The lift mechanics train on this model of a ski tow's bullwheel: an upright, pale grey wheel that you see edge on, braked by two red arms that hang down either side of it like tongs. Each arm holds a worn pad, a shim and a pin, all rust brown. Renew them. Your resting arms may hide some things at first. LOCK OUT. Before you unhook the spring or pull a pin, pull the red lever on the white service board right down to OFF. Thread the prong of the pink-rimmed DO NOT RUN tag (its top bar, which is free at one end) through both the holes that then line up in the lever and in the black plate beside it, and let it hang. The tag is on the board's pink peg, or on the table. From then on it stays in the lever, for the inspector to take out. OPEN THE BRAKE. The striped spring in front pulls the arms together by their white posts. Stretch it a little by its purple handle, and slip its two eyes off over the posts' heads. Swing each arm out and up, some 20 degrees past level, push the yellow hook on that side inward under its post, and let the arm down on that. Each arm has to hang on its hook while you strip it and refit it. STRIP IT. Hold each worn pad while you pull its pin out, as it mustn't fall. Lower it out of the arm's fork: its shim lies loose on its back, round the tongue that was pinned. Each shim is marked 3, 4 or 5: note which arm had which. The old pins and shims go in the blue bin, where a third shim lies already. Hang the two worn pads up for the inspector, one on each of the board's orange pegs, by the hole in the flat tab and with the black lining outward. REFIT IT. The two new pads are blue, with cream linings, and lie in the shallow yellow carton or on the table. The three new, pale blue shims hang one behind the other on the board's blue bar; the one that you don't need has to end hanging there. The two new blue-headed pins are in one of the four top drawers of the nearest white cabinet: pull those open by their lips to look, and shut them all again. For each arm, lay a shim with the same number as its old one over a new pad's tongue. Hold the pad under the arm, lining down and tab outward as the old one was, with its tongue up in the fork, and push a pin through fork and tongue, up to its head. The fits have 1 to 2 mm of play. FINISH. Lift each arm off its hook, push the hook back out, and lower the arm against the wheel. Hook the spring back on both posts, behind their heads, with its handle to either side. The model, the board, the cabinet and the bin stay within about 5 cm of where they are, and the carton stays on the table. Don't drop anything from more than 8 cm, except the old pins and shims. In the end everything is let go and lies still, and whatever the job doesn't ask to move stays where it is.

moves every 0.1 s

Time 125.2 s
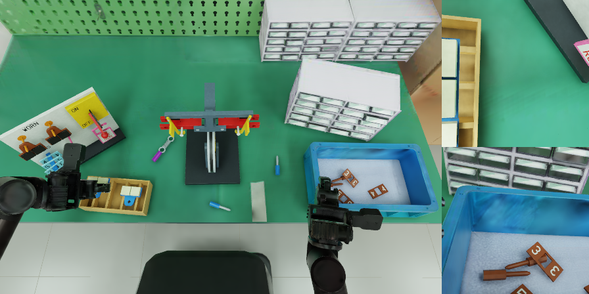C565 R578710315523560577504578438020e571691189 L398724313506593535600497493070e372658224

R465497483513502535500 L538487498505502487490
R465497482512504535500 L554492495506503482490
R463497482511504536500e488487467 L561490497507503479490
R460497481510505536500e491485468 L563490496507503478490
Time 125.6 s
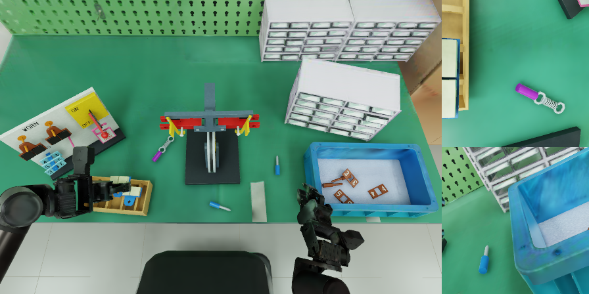C565 R562708309495548588457578455020e562687175 L418719313529586543596473488070e373662218

R456497480509504535500 L562490497508502478490
R452497479508505537500 L563490496507502478490
R452497479506506537500e474483473 L564489495507503478490
R450497480503507534500e488484478 L564489496508503478490
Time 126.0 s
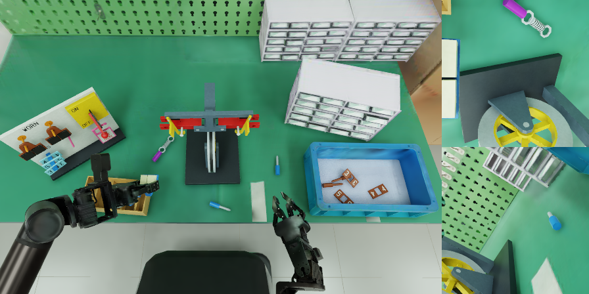C565 R540705301480527594416544469020e552680163 L447714313558563552580443479070e383674212

R449498481501505531500 L565490495507502478490
R454496484501504527500 L565489495507502478490
R462498486499504523500e499492491 L565488495507503478490
R473500490499502515500e507496496 L565489494507503477490
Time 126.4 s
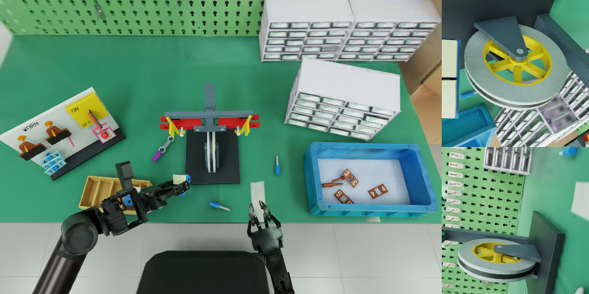C565 R523703295478518596404510476020e550676158 L473709312576534555557424469070e396685208

R482500494499501508500 L565490495507503477490
R492501497499501503500 L565491495506503478490
R498501499e521503504 L564489496506503478490
Re530505507 L559489497506503479490
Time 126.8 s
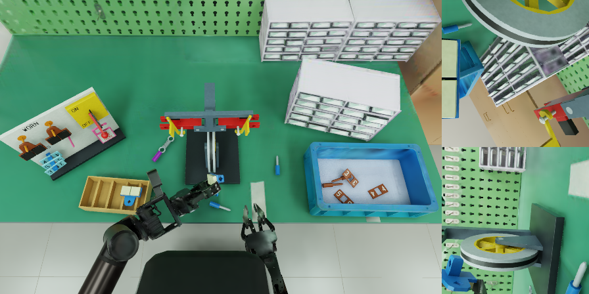C565 R520703293478519596403505477020e554676158 L499704311584502554529414458070e413693207

R498498501 L555491497506502481490
R499498501 L542493498504501486490
Re512502504 L531495498502502490490
Re517502505 L521495500503501492490e506501512
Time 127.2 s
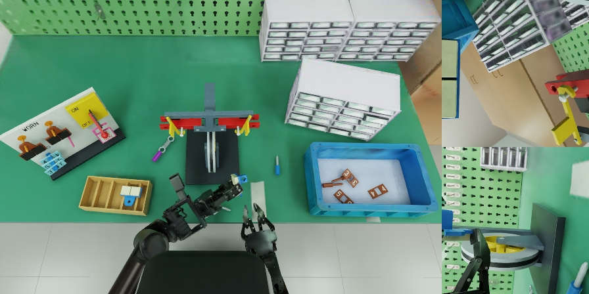C565 R520703293478518596403505477020e558677159 L514701310583482552511413452070e425696209

L520495500503501493490e502501513
L513499498501502497490
L505499499
hold
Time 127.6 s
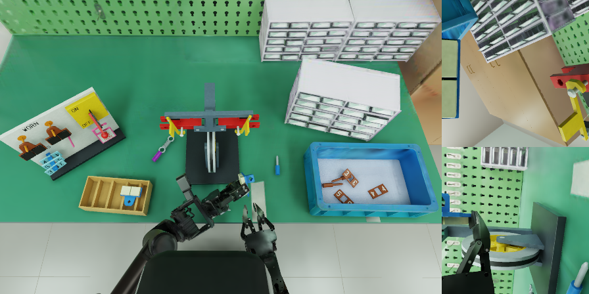C565 R519703294478518596403506476020e560677160 L519701310583478551507413451070e426697212

hold
hold
hold
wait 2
R499502509
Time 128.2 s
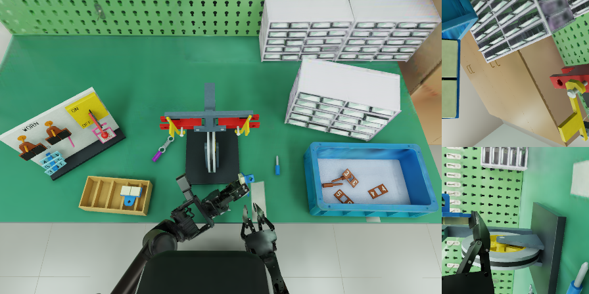C565 R519703294478518596403506476020e561677160 L519701310583478551507413451070e426697212

R499504518501501500500
R497504525
R495505527
R496502521
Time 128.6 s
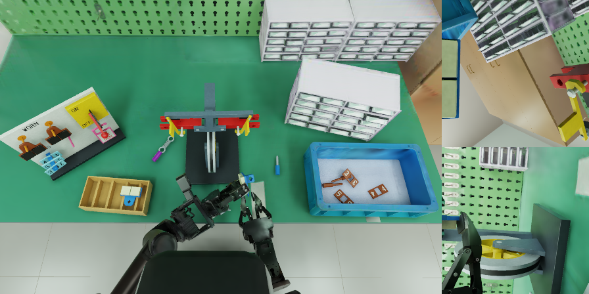C565 R518705303479518596403506477020e558684168 L519701310583478551507413451070e426697212

R497501514
R498502506e503504508
R499502502e504502504
R500502500
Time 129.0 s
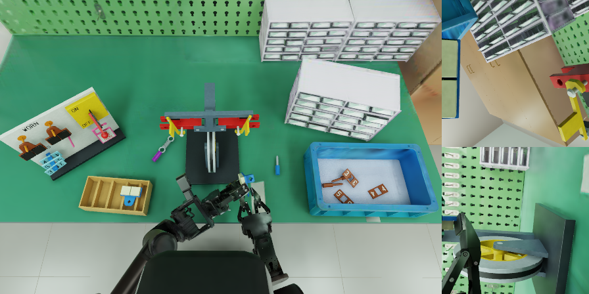C565 R518705306479517596403506477020e558686171 L519701310583478551507413451070e426697212

hold
hold
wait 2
R500501500500500500479
R500501500500500500479
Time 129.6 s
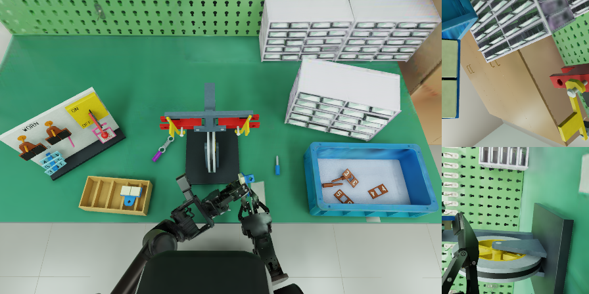C565 R518705306479517596403506477008e558686171 L519701310583478551507413451070e426697212

R500500500500500500490
R500500500500500500495
R500500500500500500495
R500500500500500500495
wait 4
L500500500500500500520
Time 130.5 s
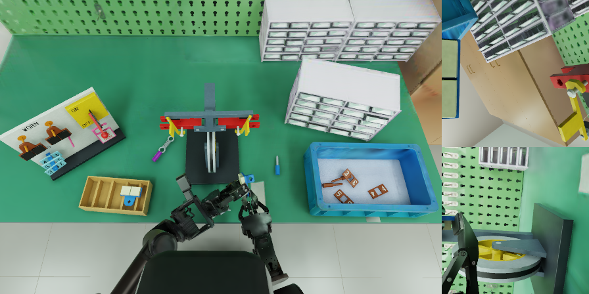C565 R518705306479517596403506477005e558686171 L519701310583478551507413451070e426697212

L500500500500500500520
L500500500500500500517
L500501500500500500506
L500500500
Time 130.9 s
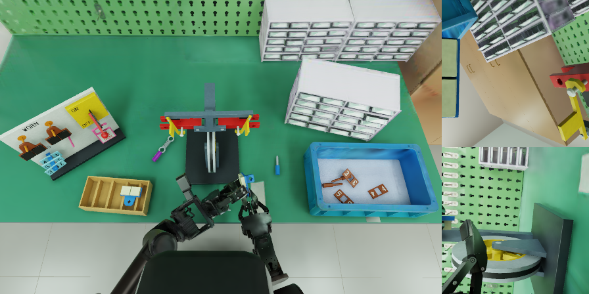C565 R518705306479518596403506477005e558686171 L519701310583478551507413451089e425696211

L500501500
hold
L490503495
L481506489
L465510486499496503500
L454512486499494505500e464489474
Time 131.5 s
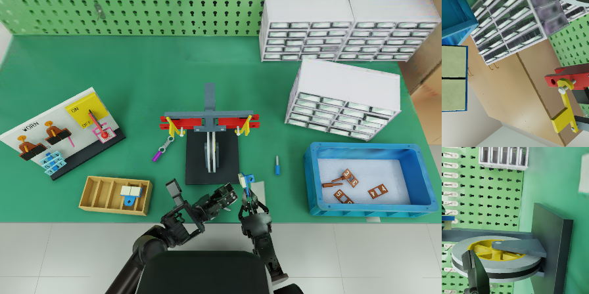C565 R518705306479518596403506477005e558686171 L509703306582480553510413451089e419695206

L443513495498489510500e462486472
L438513504497484515500
L436509507498482515500
L435511506498482516500
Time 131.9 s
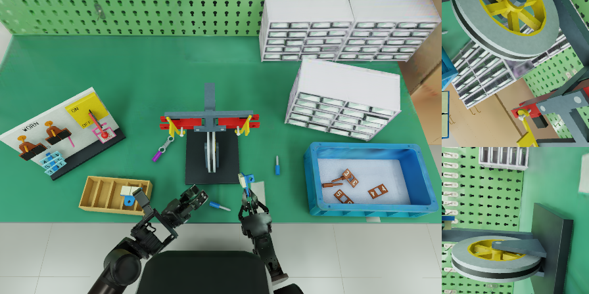C565 R518705306479518596403506477005e558686171 L483707309570497571538417460089e406689195

L435511506498482516500
L435510506498482516500
L435511507497482516500
L434511507497482516500
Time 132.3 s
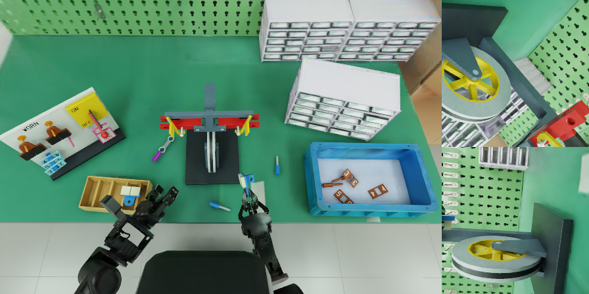C565 R518705306479518596403506477005e558686171 L456712312547514587565428477089e400683186

L434510507498482516500
L435509507498482516500
L435509508498482516500
L435509508498482516500
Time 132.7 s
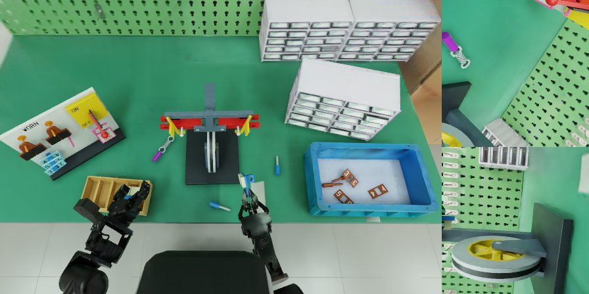C565 R518705306479518596403506477005e558686171 L433715315522524595582443496089e398680182

L434511507497482516500e506502497
L434510507497482516500e508505500
L433510508498481516500
L434508509498482516500
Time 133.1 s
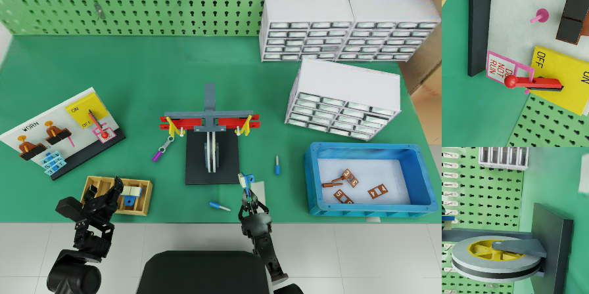C565 R518705306479518596403506477005e558686171 L402720319486529595591467524089e400682184

L434509509498482516500
L434508510498482516500
L439508509498483514500
L442506509499484514500
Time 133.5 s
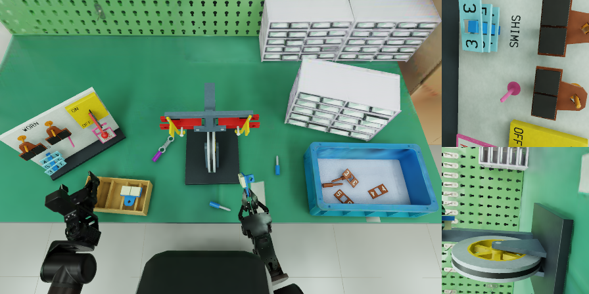C565 R518705306479518596403506477005e558686171 L379723321460527588588486545089e401685190

L457505506499488510500
L471504505499491506500
L476502504499493506500
L477502503500494505500
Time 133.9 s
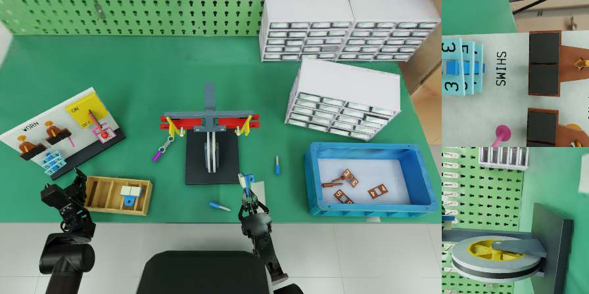C565 R518705306479518596403506477005e558686171 L363725324444522580581499558089e402687197

L487501502500496503500e505504507
L496501500
hold
hold
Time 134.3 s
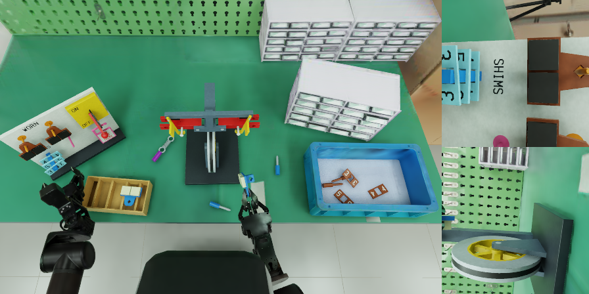C565 R518705306479518596403506477005e558686171 L362725324441521578580500560089e403688199

hold
hold
L494502506500495500490
L490505513500490500490
L488505520501491499492
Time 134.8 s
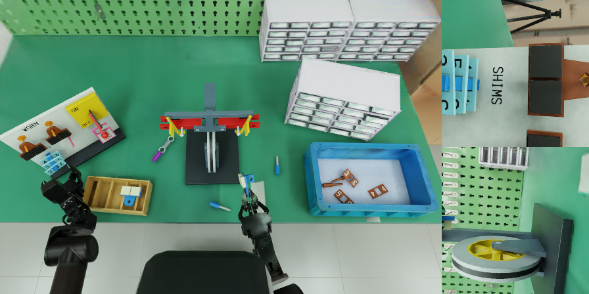C565 R518705306479518596403506477005e558686171 L358727327435521573574500567080e405690204

L486505522501493499500
L488502516500496500500
L493501511
L497501505
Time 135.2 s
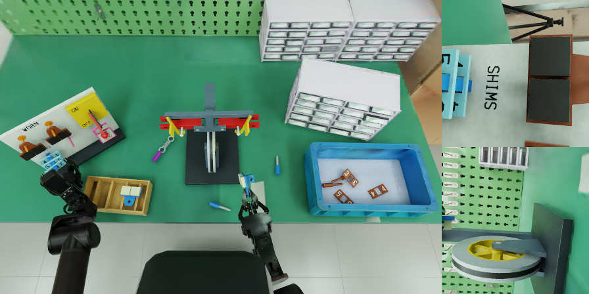C565 R518705306479518596403506477005e558686171 L354728332431521569571500571079e407691212

L499500502
hold
hold
L500500501500500500460
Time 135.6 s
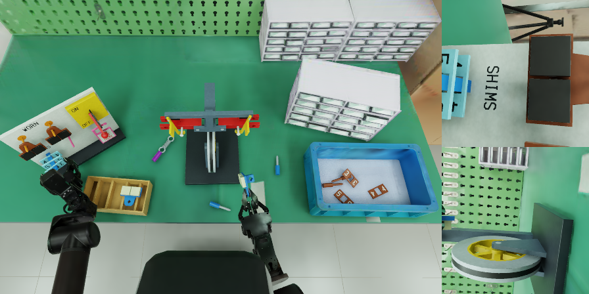C565 R518705306479518596403506477005e558686171 L354728332431521569571500571074e407691213

L500500501500500500460
L500500500500500500460
L499500499500500500460
L500500500500500500460
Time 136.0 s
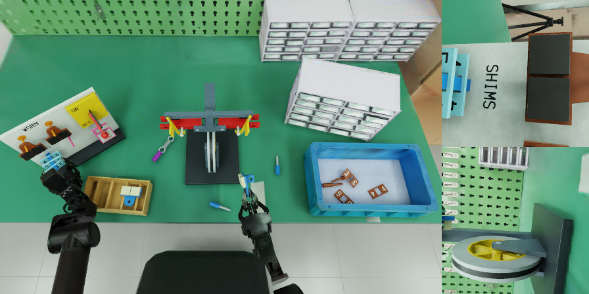C565 R518705306479518596403506477005e558686171 L354728332431521569571500570066e407691213

L500500500500500500460
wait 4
R497499501505498494495 L500496500
R494498501509497488495 L500492500
R490499501514494481495 L500490500
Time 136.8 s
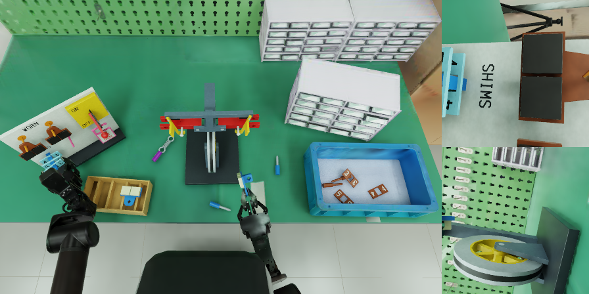C565 R517704306478511597405520476005e562686173 L354726332431521569571500570066e406691212

R486497502519491476495 L500492499
R485499502520490472495e537504527 L505495494500504500490
R485499503521490471495e535503530 L509498488500507500490
R484497503522489470495 L513501482499509500490
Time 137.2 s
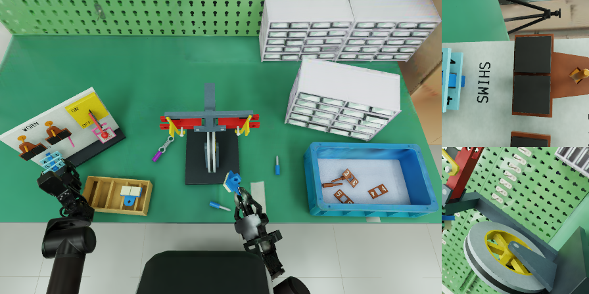C565 R511703307465493594426564478005e574687183 L357724330436521574576499565066e404690206

R485497503522489471495 L515501480499510500490
R485497503522490471495 L518500478499506500490
R486498504522490471495 L520499476499501498490
R485497503522490471495 L534495481498500488490
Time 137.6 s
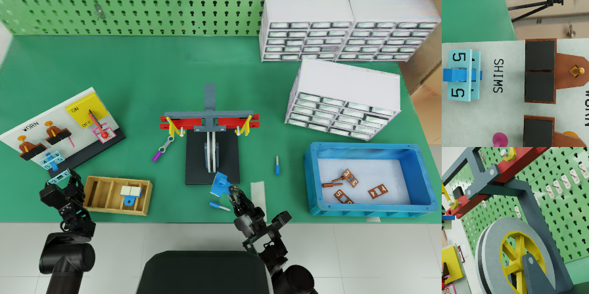C565 R506702307449483584458590492005e582688192 L363724322441522578580499560066e403688197

R486496504522490471495 L545491485497499479490
R486496503522490471495 L555482487498499473490
R487497504522491471495e512497522 L561480487497499469490
R487497504522491471495e511496522 L562477488497499469490
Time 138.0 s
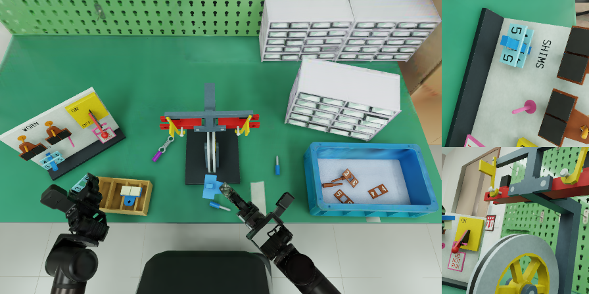C565 R499701308430484570500598522005e588686202 L385721316454549574572472563066e408688189

R488497504522491471495 L562476489498498470490
R489496504521491473495 L561478488498498469490
R488495503519491476495 L562478489498499469490e514505500
R490495502514493482495 L560478490498498469490e510504502
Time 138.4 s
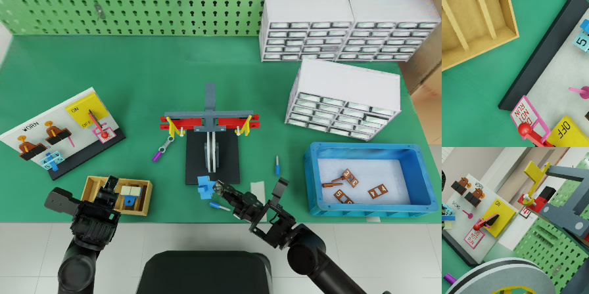C565 R494701309417497556533578553005e593683212 L415712310483570569547444568066e418691188

R493496502510495487495 L563480489497499469490
R495497501508496490495 L564479489497499469490
R495497501508497491495 L564478490497498468490e522505500
R497498500505498495495 L565479490497498468490e519502498
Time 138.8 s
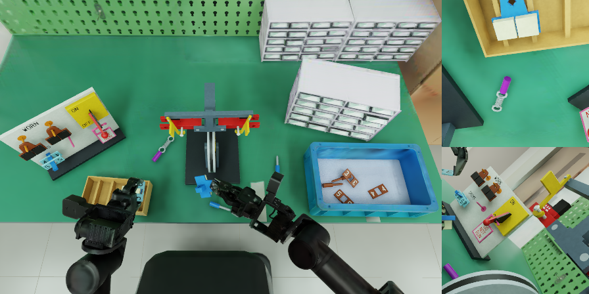C565 R492700310415503552541566563005e595682217 L441704305516574565515433573066e427693188

R499498500 L566480488497499468490
R500499499 L566480487497499467490
R499500499 L564480486496498468490e516497490
L558485490496499472490e503497493
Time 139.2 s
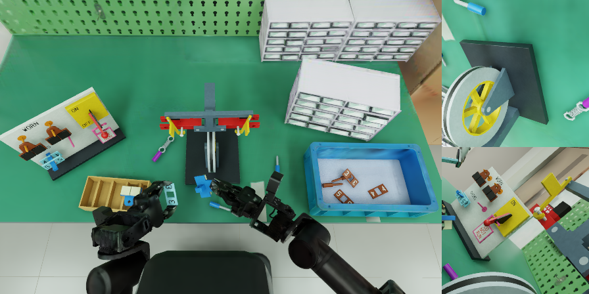C565 R492700310414503552541565564005e595681217 L464697301543564563484436575066e436693185

L554490492497500476490
L539502502498500485490
L528513510499500492490e493504512
L515512513e483505516
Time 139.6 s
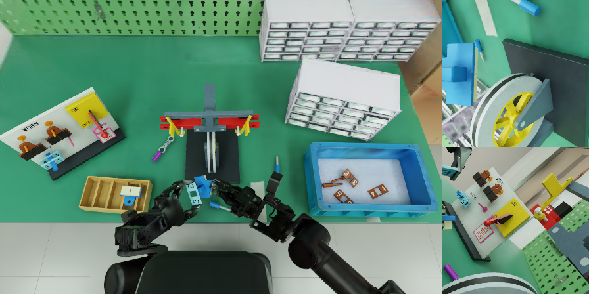C565 R492700309414503551541565564005e595681217 L480698301557553563468444577066e437693186

L509508509
L504503505
L502500502e494501505
Le494501504
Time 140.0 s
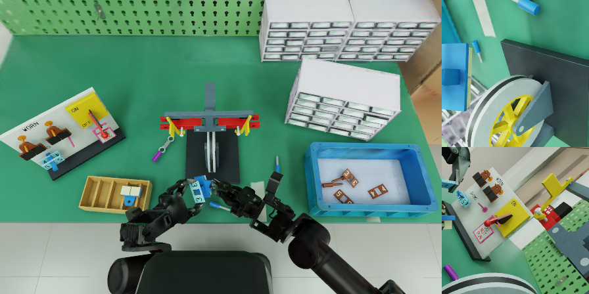C565 R492700309414503551541565564005e595681217 L482700303558553562469445577066e433694189

L501498501
L500498501
L500498501
hold
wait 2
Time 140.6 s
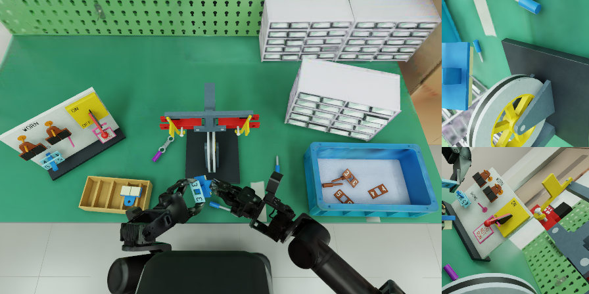C565 R492700309414503551541565564005e595681217 L483700304558553562469444577066e432694189

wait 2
L500503501501501500490
L500505502503501500490
L499507501e476498504
L501509500e473499508
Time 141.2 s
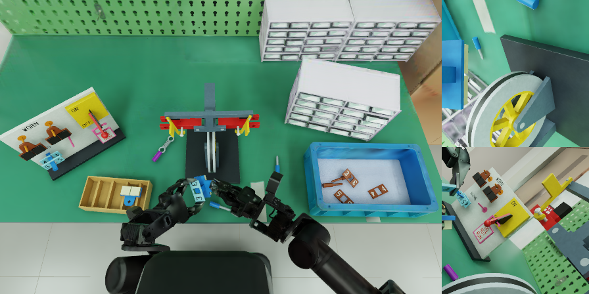C565 R492700309414503551541565564005e595681217 L482701305558551563468442575066e428694190

L503506502
L504505504
L504507505e484500512
L503505504e479499513
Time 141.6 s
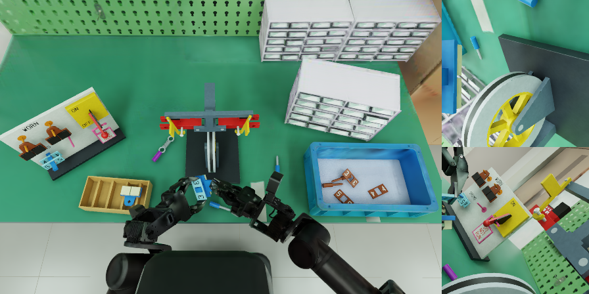C565 R492700310414503552541565564005e595681217 L484703306558551563469442575066e422694193

L500500500500500500490
L500500500
hold
hold
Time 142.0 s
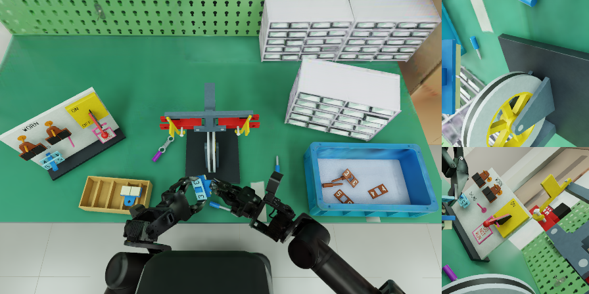C565 R492699310414503551541565564005e595681217 L484703306558551563468442575066e420694195

hold
L498498496500501501490
L496495492
L496494492
L497496493e484496501
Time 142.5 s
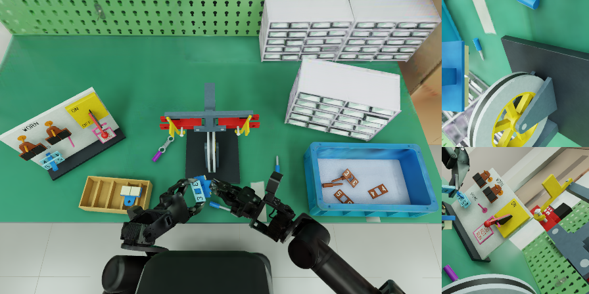C565 R492700309414503551541565564005e595681217 L483701304558551563469442575066e418693193

L497499496e485497503
L500499498
hold
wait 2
L502501501
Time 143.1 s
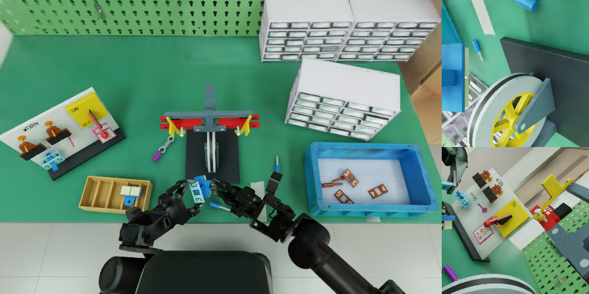C565 R492700309414503551541565564005e595681217 L482701303558551563469442575066e415692194

L503502502499499501490
L503504504
L504505505e497501509
L503506505e494500510
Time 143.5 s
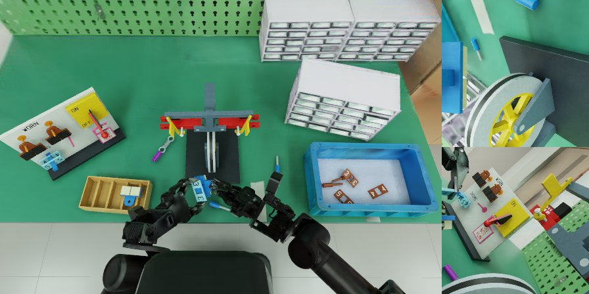C565 R492700310414503552541565564005e595681217 L484702305558552563469442575066e415693196

L503506505
L502506504
R498497498 L500500500
R497496497 L500500500
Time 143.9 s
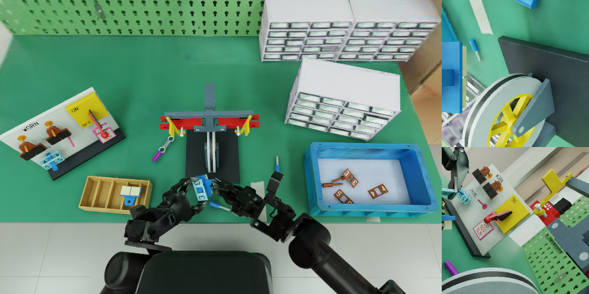C565 R493701310415504552542565563005e595681217 L484703306558552563469442576066e415693198

R497496498
R498497498
R498498498
R498497498 L498499497
R498497498 L495496494
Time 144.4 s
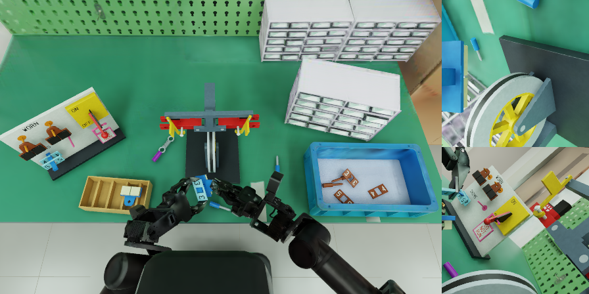C565 R492700310414503552541565564005e595681217 L484702305558552563469442575066e415693198

R498498499 L494496493
L495498495
L497500497
L498501499
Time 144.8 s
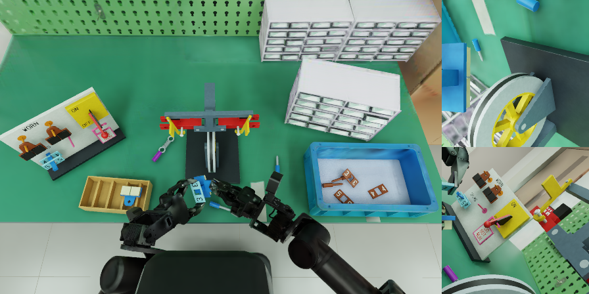C565 R492699309414503551541565564005e595681217 L483700304558552563469442575066e413692196

hold
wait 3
L498503500
L498504501500501500490
L500506503
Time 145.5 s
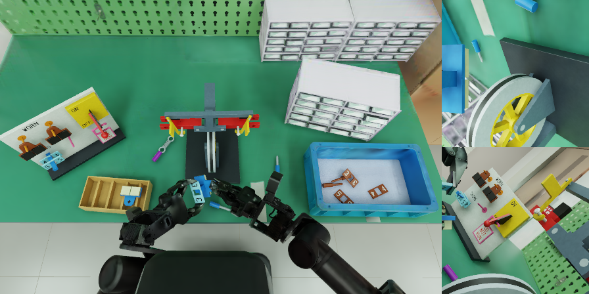C565 R492700310414503551541565564005e595681217 L482701304558552563470442576066e413692196

L501506505
L503505506
L504504506
L503504504
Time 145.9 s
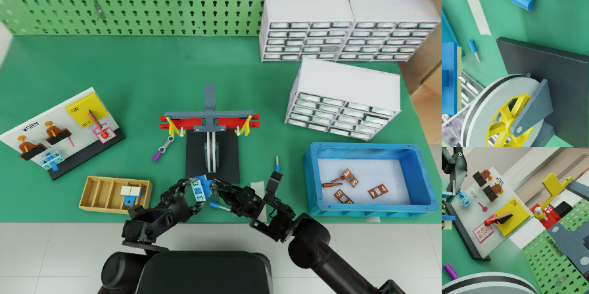C565 R492700310414504551541565564005e595681217 L483703305558552563470442576066e413692197

L502504505
L503505505
L502504504
L501502502e496499504
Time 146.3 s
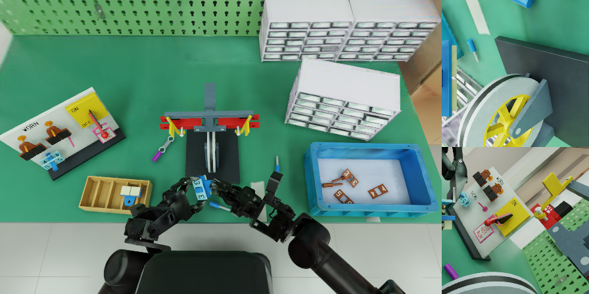C565 R492700310414504551541565564005e595681217 L484704307558552563470442576066e414693198

Le495499503
hold
hold
hold
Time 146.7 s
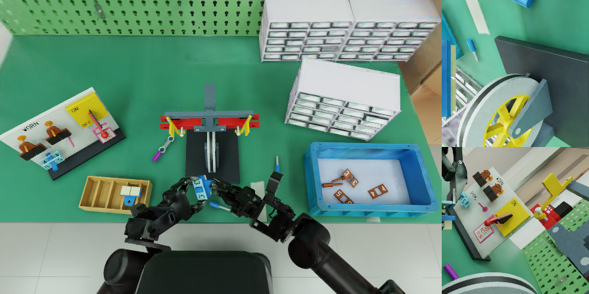C565 R492700310414503551541565564005e595681217 L484705307558552563470442576066e413693199

L500500501500500500517
L500501501500500500517
L500501500500500500515
L500500500500500500505
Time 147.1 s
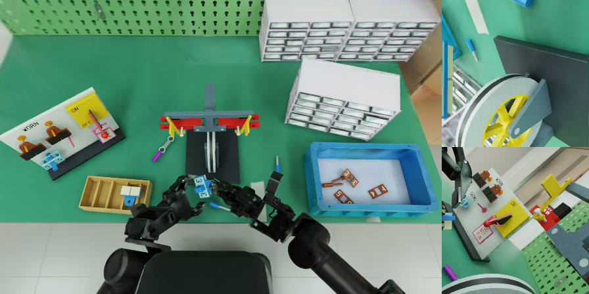C565 R492700310414503551541565564005e595681217 L484705307558552563470442576081e413692199

hold
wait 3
L493493492
L486487485501501500500
L485489484513509504500
